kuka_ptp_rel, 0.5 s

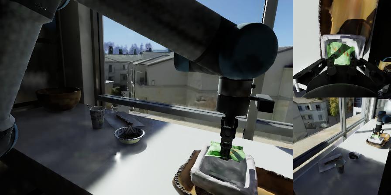R joints -235 -65 89 -114 -90 34, 474 -447 147, -1 0 -100, -100 -1 1, 46. Camera 14 -456 380, 85 49 -22, 50 -86 2

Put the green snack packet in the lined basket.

PTP_REL {A1 0.06, A2 3.49, A3 2.93, A4 -6.33, A5 0.03, A6 -0.11}
GRIP(5.7)
